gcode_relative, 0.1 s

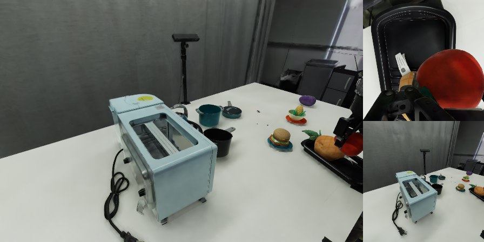R 341 -156 121, -2 2 -100, 42 91 1, 70. Camera 289 567 484, 70 -51 -50, -60 -80 -1

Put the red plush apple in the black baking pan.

G91 G1 X-8.0 Y-4.9 Z-9.3 A-0.1 B0.1 C0.3 S29.5
